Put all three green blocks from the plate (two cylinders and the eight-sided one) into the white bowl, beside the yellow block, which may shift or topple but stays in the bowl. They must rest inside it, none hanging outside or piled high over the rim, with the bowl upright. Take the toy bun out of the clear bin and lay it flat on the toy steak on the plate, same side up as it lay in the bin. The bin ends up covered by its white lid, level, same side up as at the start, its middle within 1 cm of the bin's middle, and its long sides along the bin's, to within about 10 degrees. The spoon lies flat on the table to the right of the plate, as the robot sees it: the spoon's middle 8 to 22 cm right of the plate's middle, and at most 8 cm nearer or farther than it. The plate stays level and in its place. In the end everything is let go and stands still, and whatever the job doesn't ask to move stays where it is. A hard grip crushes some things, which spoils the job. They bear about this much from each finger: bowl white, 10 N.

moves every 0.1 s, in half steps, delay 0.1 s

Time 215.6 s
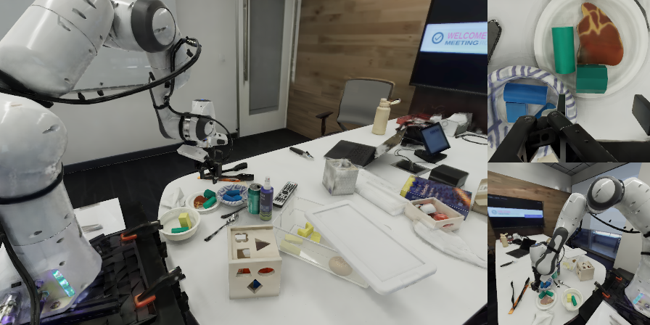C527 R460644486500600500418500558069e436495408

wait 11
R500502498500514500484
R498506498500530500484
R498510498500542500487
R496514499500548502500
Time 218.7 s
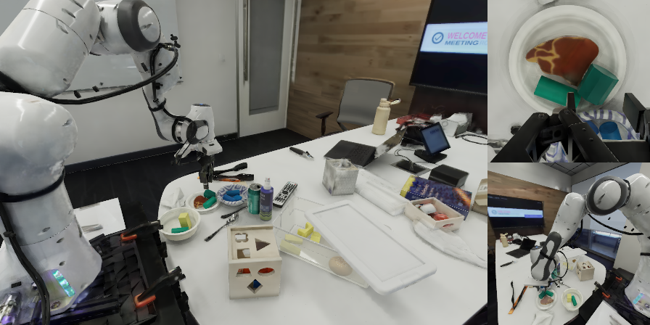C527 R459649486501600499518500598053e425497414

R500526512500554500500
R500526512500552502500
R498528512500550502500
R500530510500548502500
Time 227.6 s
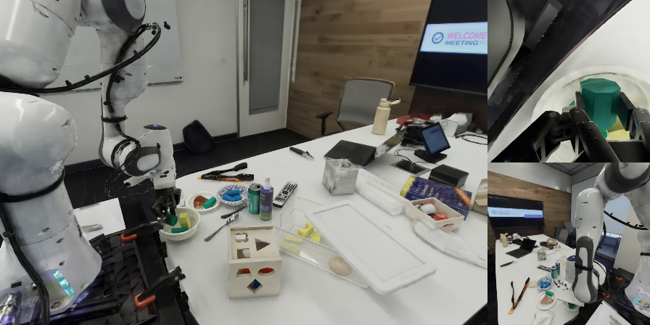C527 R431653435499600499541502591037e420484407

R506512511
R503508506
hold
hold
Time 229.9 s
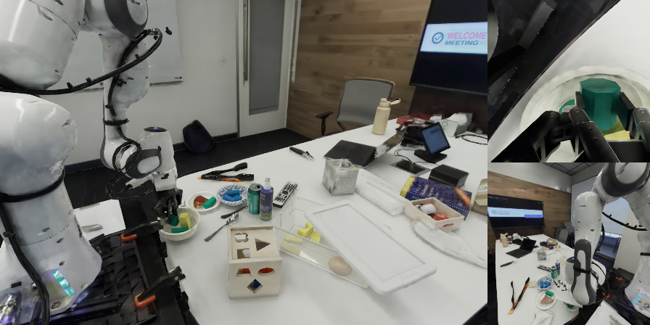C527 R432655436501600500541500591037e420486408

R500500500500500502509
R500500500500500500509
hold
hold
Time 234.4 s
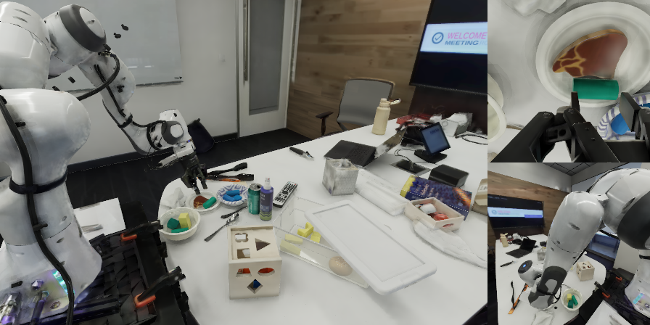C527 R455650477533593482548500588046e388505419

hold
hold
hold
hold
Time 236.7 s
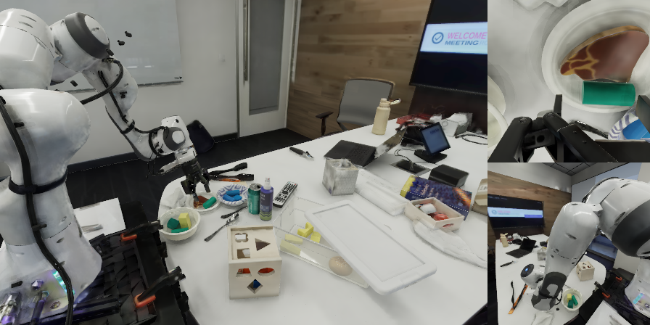C527 R457656472533592479549503587075e389509420

R515536518506496497500
R515534516506496497500
R515536516504496497500
R517538516504496497500
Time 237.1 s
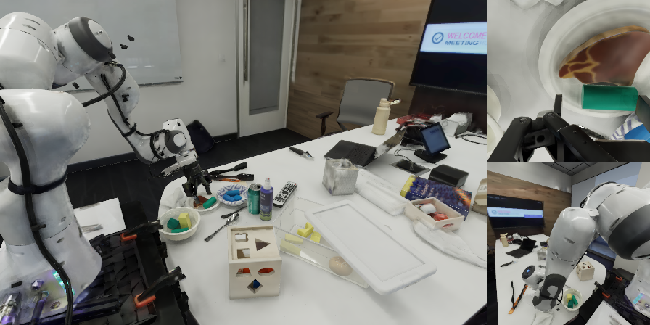C527 R458659472533592479549502587075e390511421

R515536516504496497500
R513532516506494497500
R511526517506494497500
R509524517506494497500
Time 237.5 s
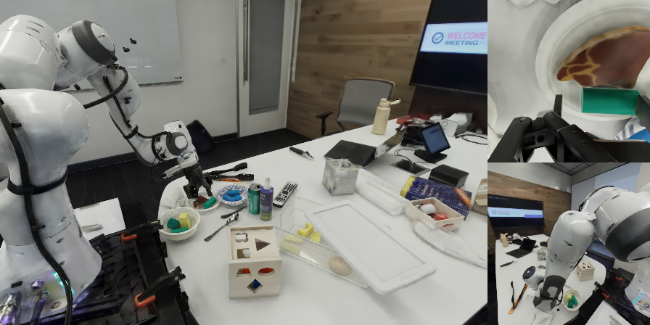C527 R459660472533592479549502587075e391513421

R509522517504496497500
R508520515504496497500
R508518513
R506514509
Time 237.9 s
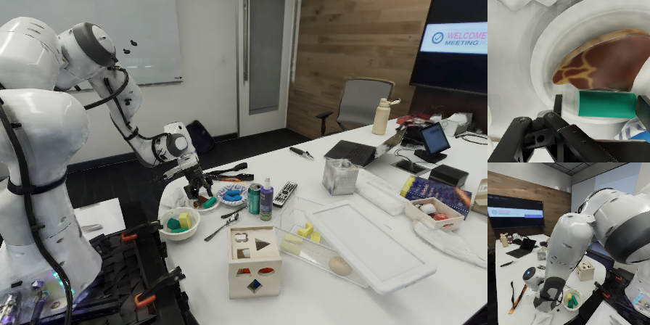C527 R460662473534592480548501588075e391514422

R503510506
R502506502
hold
R498496500
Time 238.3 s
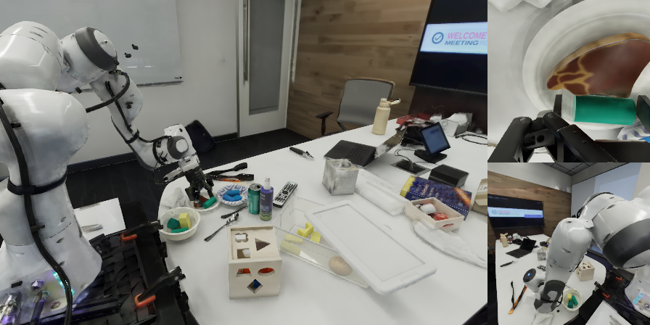C527 R461664474535592481547500588075e391516422

R496494501
R496494499
R496494499
R496496499
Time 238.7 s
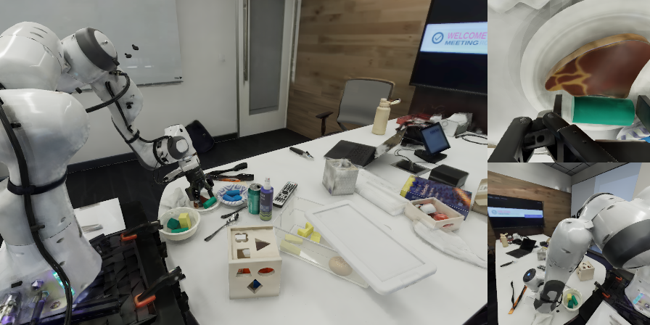C527 R461664474535592481547500588075e391517422

R498496498
R498496498
R498496498
R498496498
R498496498
R497496496
R497496496
R497498496
R497498494
R499498494
R499498494
R497498494
R497498496
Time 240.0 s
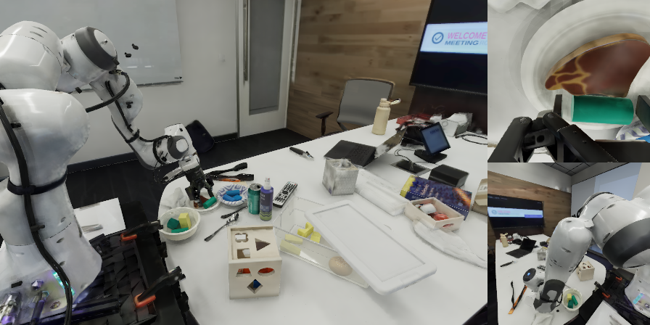C527 R460663474535592481547500588075e391516422

hold
hold
hold
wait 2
R502500500500500500460
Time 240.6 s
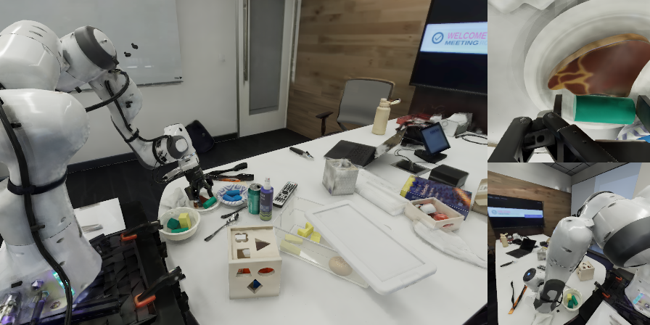C527 R460663474535592481547500588075e391516422

R502500500500500500460
R502500500500500500460
R502500500500500500460
R502500500500500500460
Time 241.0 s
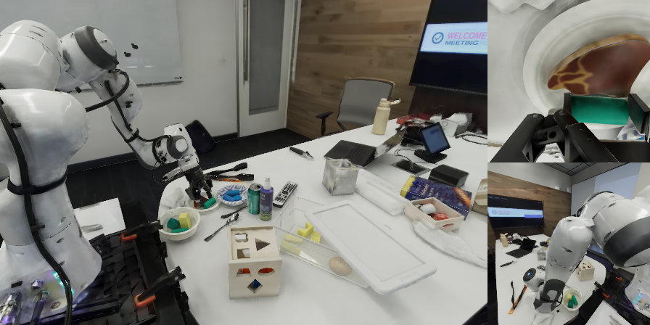C527 R460663474535592481547500588059e391516422

R502500500500500500460
R502500500500500500460
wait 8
R494484501
R486466504
R474436500
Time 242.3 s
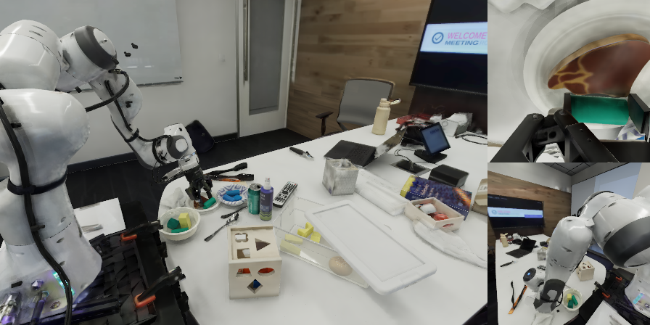C527 R460663474535592481547500588059e391515422

R463410494500504500490
R460394468503516506490
R460388441506530511490
R465402420511540517490
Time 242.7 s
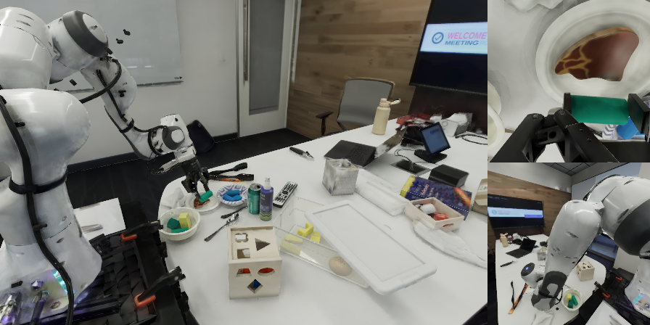C527 R456652473533593482550500587059e389506419

R469414410513546518490
R469436406515548518490
R469452408517548516490
R470468414519548515490
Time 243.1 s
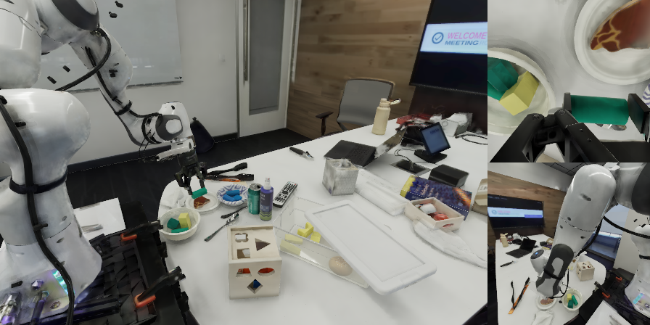C527 R453641461520596481567501574059e391491412

R471480418522548513490
R471488420524548512490
R473488419524550510490
R475488417524548508490
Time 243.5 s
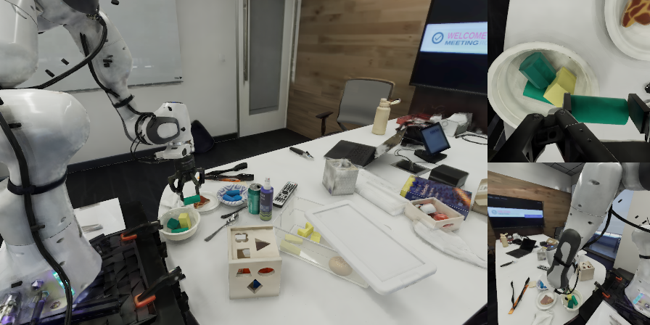C527 R449640446508599485583502556059e396481406

R477484417523544506490
R484484438519532505490
R487498443517524503490
R490512449514520502490
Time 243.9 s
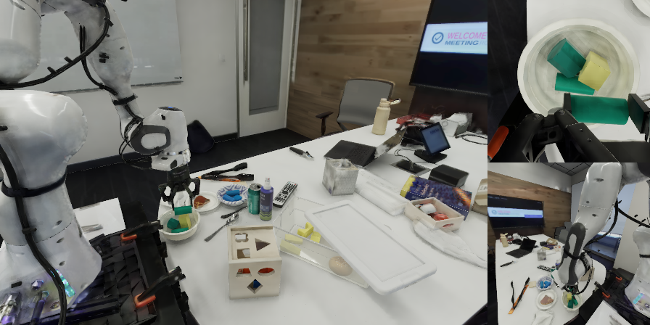C527 R445640433501600493592502538059e405475401

R492524449512518500490
R501520465508512497490
R506528485506508497490
R508536501503504495490
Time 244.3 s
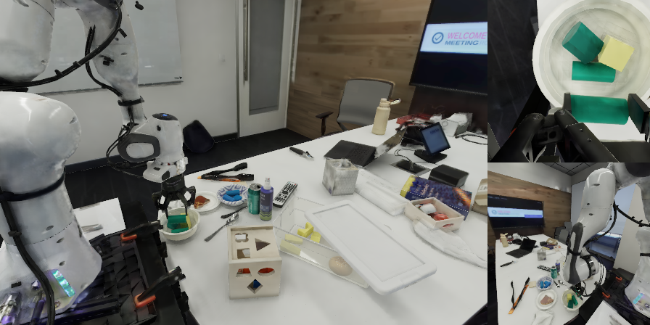C527 R442642425499600498595502531059e415475400

R507544505
R509548507
R510548511
R512540514
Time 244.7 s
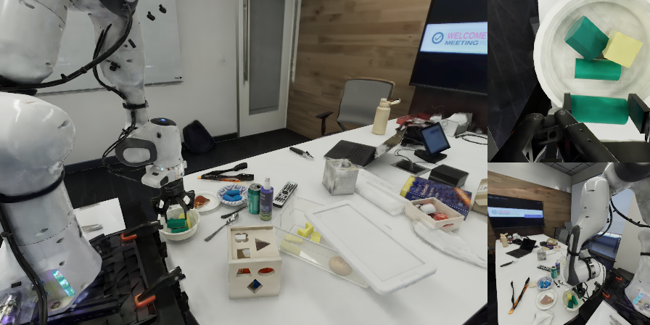C527 R442645423499600499595501531059e421477400

R513538516
R511536517
R511536517
R510538515
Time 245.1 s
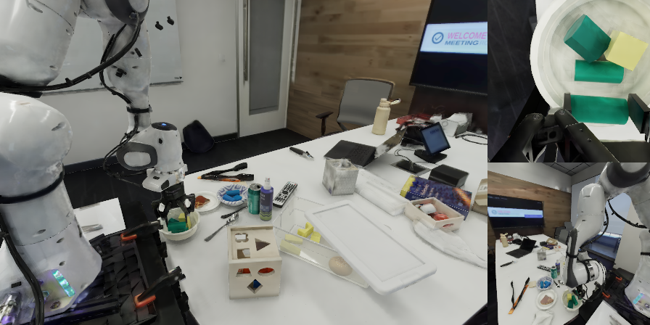C527 R442648423499600499595501531059e425480402

R510536515
R510530515
R510526515
R508520515
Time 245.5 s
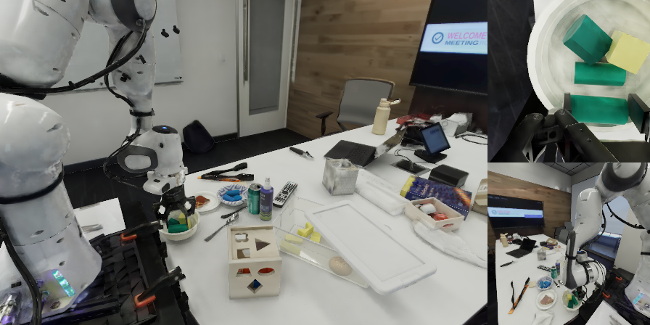C527 R442651423499600499595501531059e428482403

R508518515
R508518513
R508518513
R508516511
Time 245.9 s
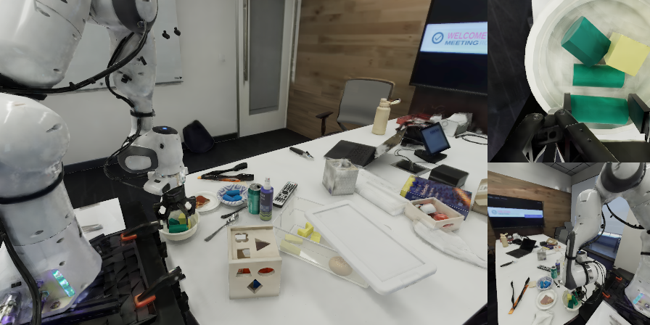C527 R443651424500600499595501531059e428483404

R505514507
R503508504
hold
hold
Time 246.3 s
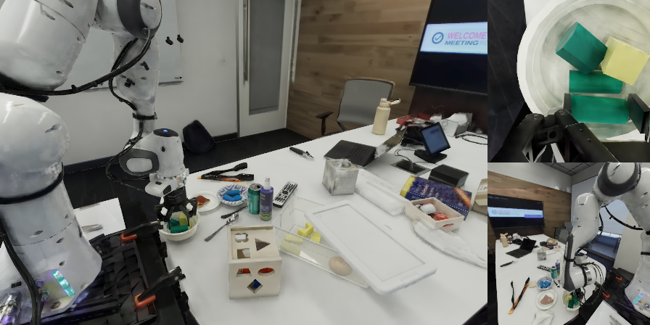C527 R443654425500600499596500529059e430486405

R500496500
R500496500
R500496500
R500496500
R500496500
R500496500
R500496500
R500496500
R500496500
R500496500
R500496500
R500496500
R500496498
R500496498
R499498496
R497498496
R497498494
R497500496
hold
